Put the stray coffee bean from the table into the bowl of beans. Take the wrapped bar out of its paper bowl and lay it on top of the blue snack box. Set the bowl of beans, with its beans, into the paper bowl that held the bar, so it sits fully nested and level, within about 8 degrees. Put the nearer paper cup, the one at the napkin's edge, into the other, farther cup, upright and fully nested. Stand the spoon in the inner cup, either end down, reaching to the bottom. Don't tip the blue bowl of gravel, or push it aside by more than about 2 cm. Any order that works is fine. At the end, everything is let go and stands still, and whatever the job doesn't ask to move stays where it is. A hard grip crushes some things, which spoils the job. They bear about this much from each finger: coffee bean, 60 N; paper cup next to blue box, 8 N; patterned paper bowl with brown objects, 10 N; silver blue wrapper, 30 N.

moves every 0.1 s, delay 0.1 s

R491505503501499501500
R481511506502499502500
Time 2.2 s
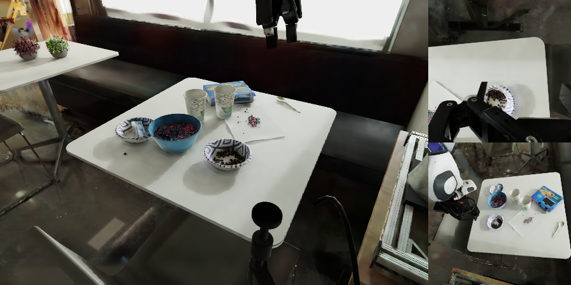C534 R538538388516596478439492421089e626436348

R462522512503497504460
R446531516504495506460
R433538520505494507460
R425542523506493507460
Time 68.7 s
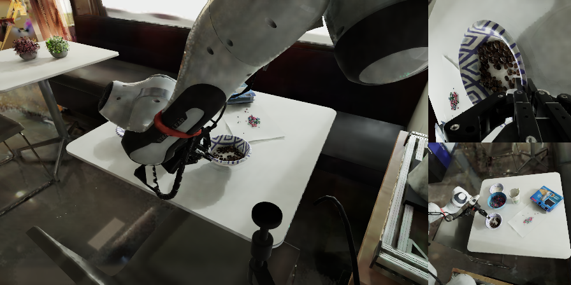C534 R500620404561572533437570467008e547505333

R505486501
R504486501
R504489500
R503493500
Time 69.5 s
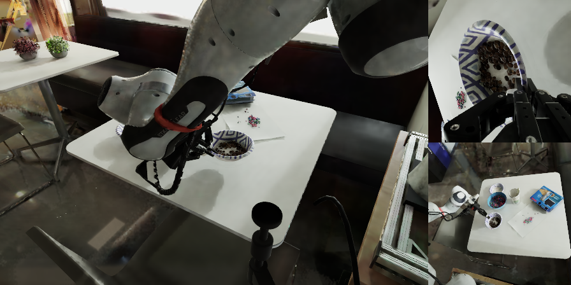C534 R502616404563570533438571467008e547502333

R499502500
R499502500
R499502500
R499502500
R499502500
R499502500
R499502500
R492493504500495500500
R485484507500492500500
R470467514500484501500
R457452520500478502500
R446442524500473502500
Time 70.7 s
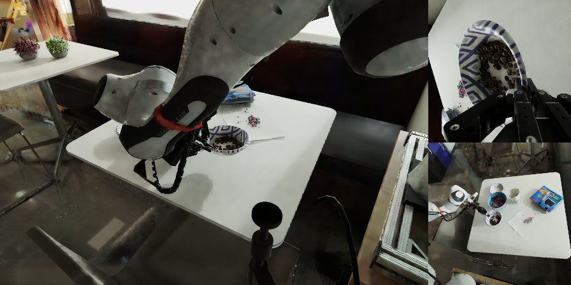C534 R496610408559569542444573460008e548501332

R440439526500470502500
R434443529500468502500
R431449532500467502500
R427461535500467501500
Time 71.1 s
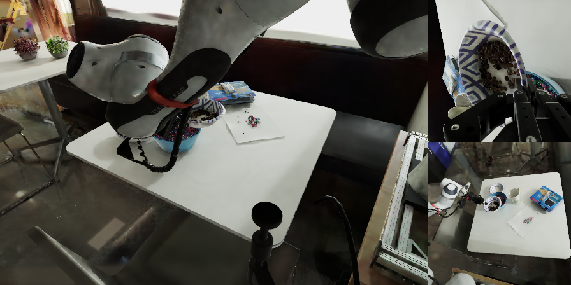C534 R478592416543568559459573445008e549496332

R423470538500467501500
R418487540500466501500
R414500544500466501500
R418526541501465500500
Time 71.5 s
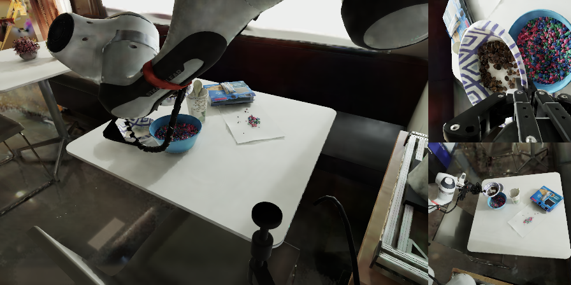C534 R456583426520568570480573435008e548498337

R423547538501464500500
R441567528501467500500
R456577519501471501500
R470567510501480501500
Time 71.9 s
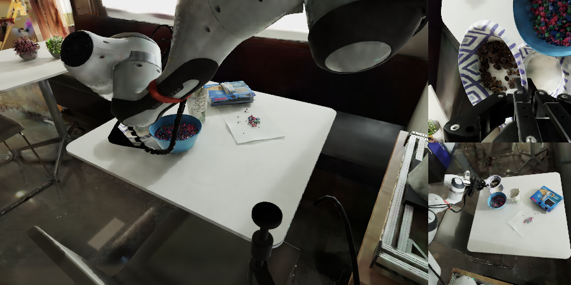C534 R440598436498568573503573432008e545508345

R478553504501487502500
R482529501500493502500
R483512500499495503500
R484502501499497503500
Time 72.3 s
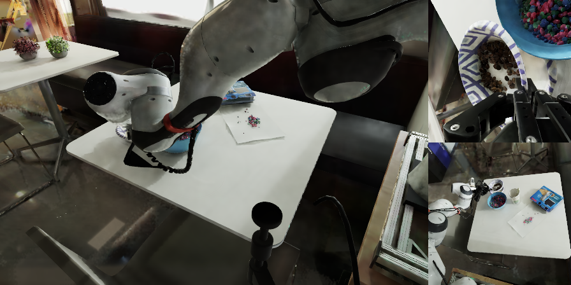C534 R438612436492567574510574434008e544518349

R487499503499498504500
R489500503499498503500
R491502504499498503500
R492503503499498502500
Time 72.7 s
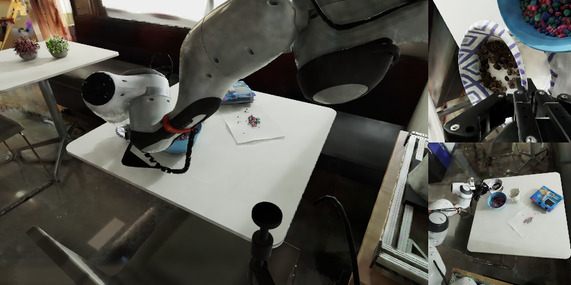C534 R436610437490567574510574434008e544519350

R495504502
R497503500
R498502499
R499500498
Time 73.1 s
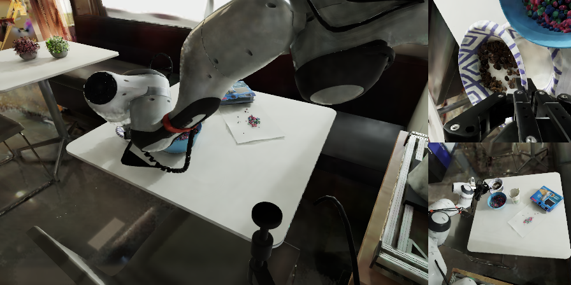C534 R435611437489567573509574433008e544520351

hold
hold
hold
hold
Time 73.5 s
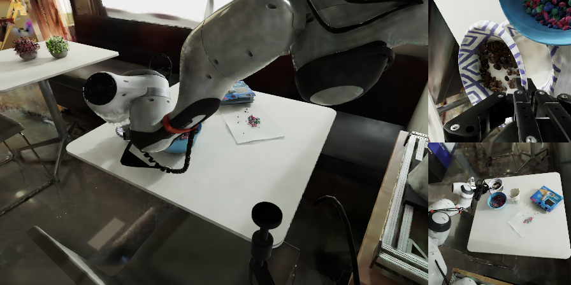C534 R434611437488567573510574433008e544521352

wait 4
R499505501
R496511501
R494517502
R493521502
R495520502
R497518501
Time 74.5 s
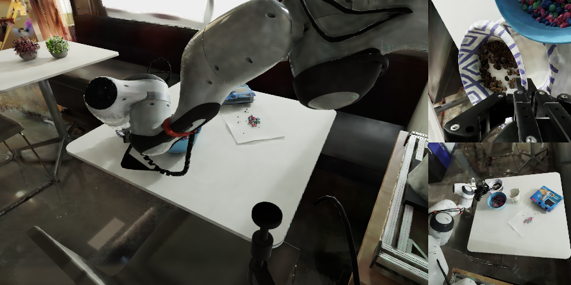C534 R433616438488568573511574433008e544524354

R501514499
R504511497
R505509496500503501500
R505508496500503502500
